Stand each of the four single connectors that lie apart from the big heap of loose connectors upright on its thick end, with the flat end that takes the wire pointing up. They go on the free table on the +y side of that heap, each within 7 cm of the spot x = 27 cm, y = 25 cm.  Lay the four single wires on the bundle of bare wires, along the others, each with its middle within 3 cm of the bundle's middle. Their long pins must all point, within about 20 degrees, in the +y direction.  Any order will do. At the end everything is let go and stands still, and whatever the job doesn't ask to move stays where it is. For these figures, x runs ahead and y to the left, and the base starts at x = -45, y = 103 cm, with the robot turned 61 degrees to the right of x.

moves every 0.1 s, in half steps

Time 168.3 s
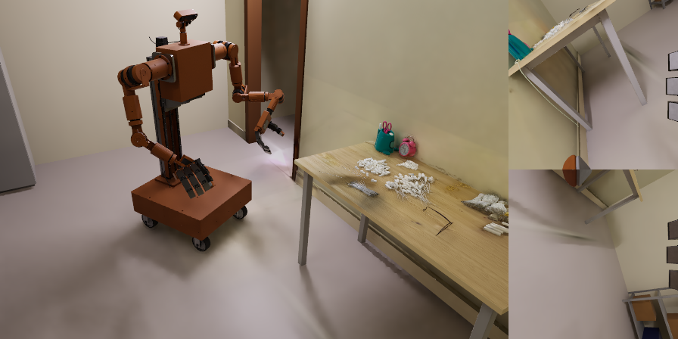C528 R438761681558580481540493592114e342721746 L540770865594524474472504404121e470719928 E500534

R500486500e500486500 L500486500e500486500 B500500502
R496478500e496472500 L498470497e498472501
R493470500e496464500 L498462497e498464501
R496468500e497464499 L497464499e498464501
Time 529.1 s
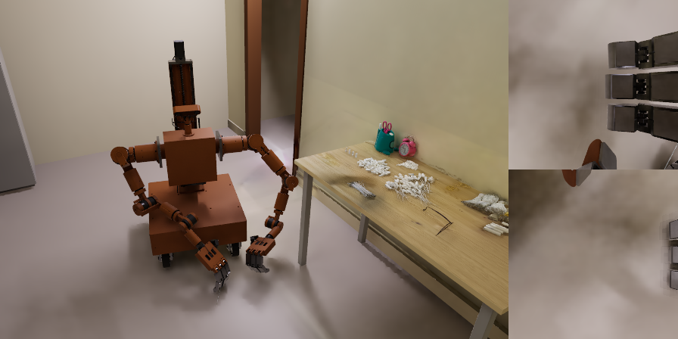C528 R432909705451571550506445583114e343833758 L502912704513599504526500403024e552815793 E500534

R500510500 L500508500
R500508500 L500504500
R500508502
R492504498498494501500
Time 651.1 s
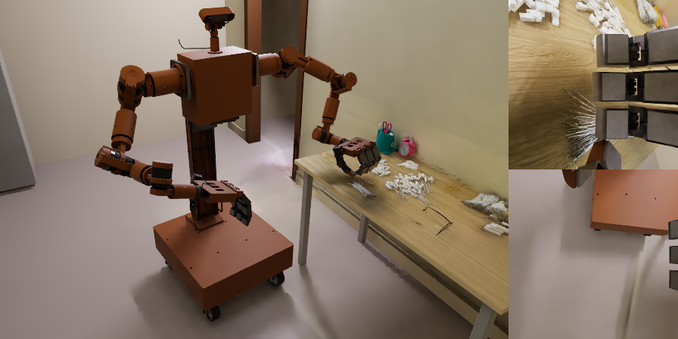C528 R453723566454588487412458525114e379679582 L624736667514599494593485467004e611652767 E500534

L499534502
L498522499
L497512500
L498504499
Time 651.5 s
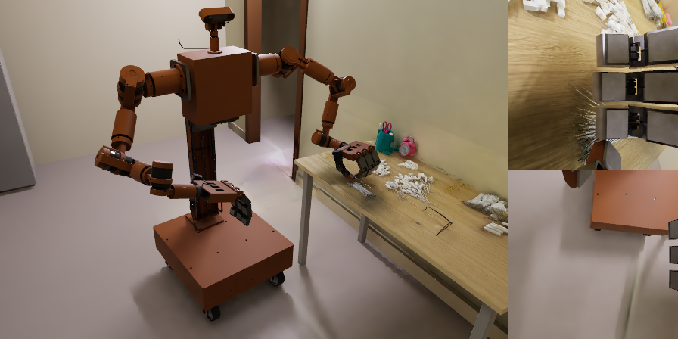C528 R453723566454588487412458525114e379679582 L624740667514599494593485467004e610655765 E500534

L500500500
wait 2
L500506500498500499500
L498514499
L496516499
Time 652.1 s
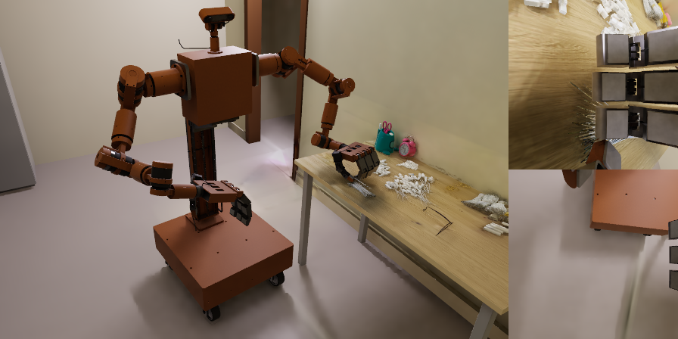C528 R453723566454588487412458525114e379679582 L624743667514599493593484467004e609657765 E500534

L496514499498500499500
L497508500
hold
hold
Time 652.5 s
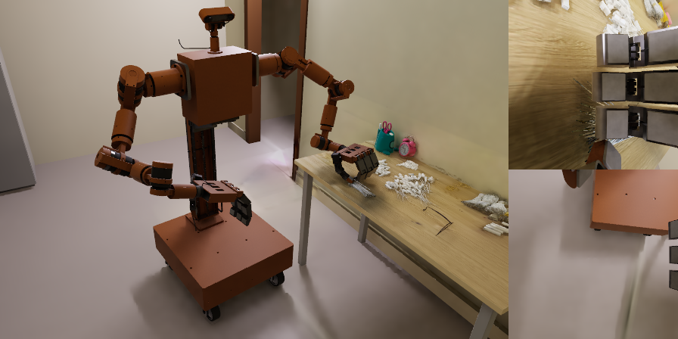C528 R453723566454588487412458525114e379679582 L624744667515599493593484467004e608659764 E500534

hold
L500496500500500500538
L500492500500500500538
L500490500502502501512
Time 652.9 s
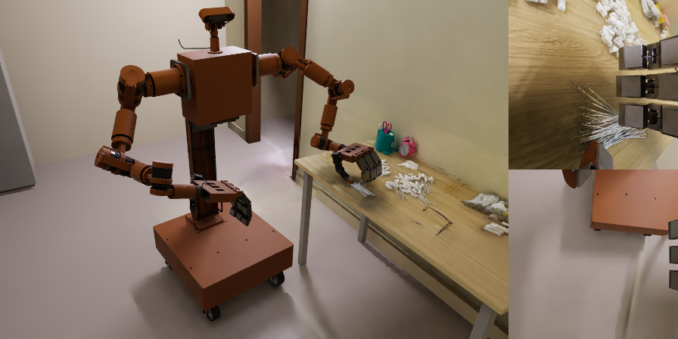C528 R453723566454588487412458525114e379679582 L624742666515599492593483467041e608658764 E500534

L499490502
L498476506
L496464509
L497468508
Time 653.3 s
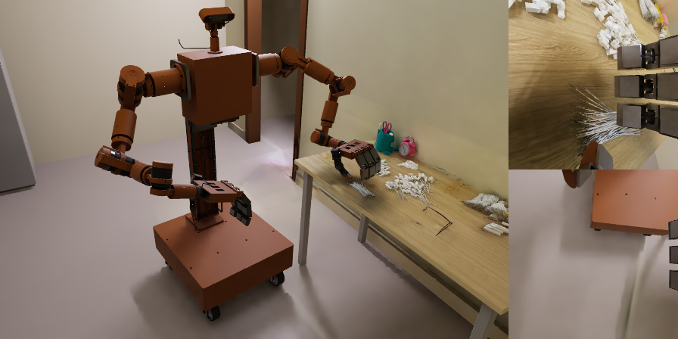C528 R453723566454588487412458525114e379679582 L622738668514599493593484466041e610654767 E500534

L498476506
L500488503
L502496501
hold
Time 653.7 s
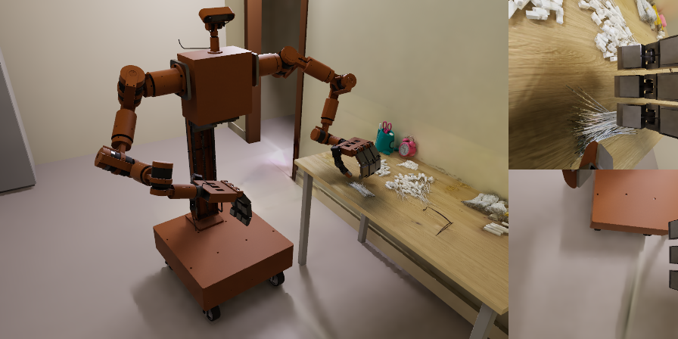C528 R453723566454588487412458525114e379679582 L622736668514599493593484466041e611652768 E500534

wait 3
L496490509
L490482520
L482466536
L477452550
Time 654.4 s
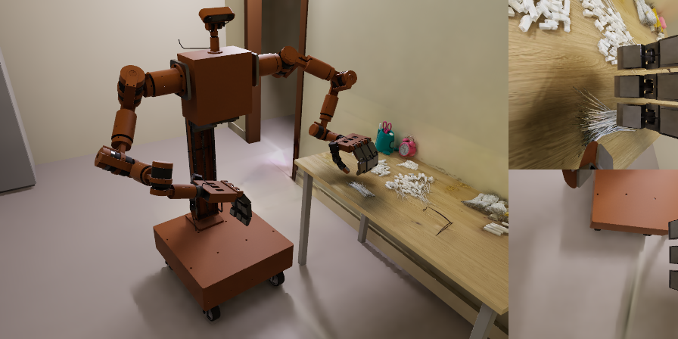C528 R453723566454588487412458525114e379679582 L619731674514599493593485466041e612648773 E500534

L477450553
L478454548
L484468533
L492480521
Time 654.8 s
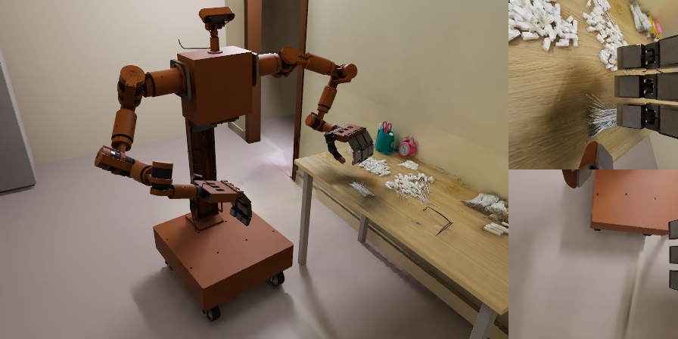C528 R453723566454588487412458525114e379679582 L615723683514599493593484466041e613641780 E500534

L496490509
L499496502
hold
hold
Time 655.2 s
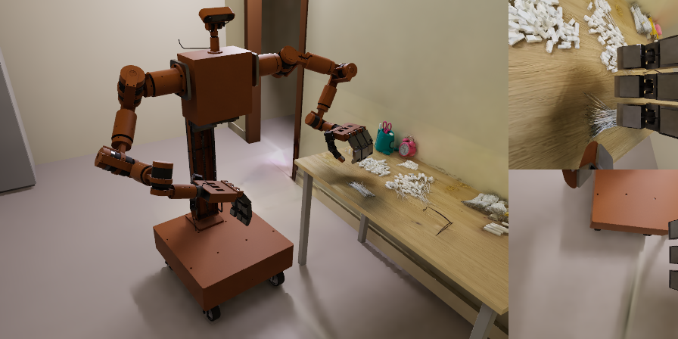C528 R453723566454588487412458525114e379679582 L615723684514599493593484466041e613640781 E500534

hold
hold
hold
hold
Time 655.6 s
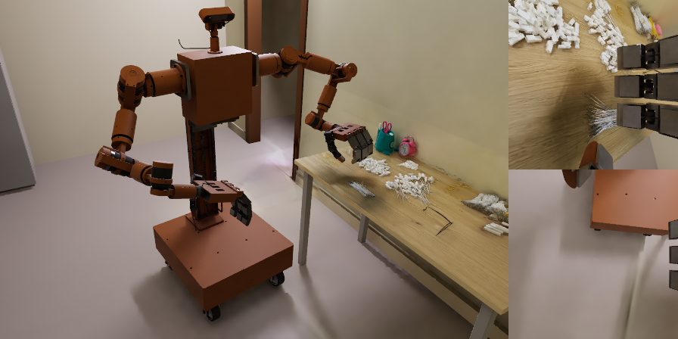C528 R453723566454588487412458525114e379679582 L615723684514599493593484466041e613640781 E500534

hold
hold
hold
hold
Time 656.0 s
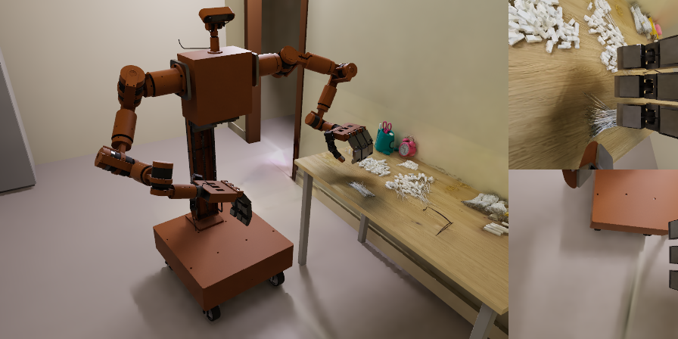C528 R453723566454588487412458525114e379679582 L615723684514599493593484466041e613640781 E500534

hold
hold
hold
hold
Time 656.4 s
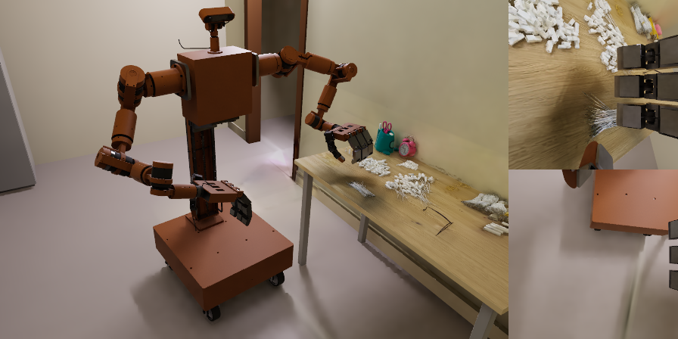C528 R453723566454588487412458525114e379679582 L615723684514599493593484466041e613640781 E500534

done
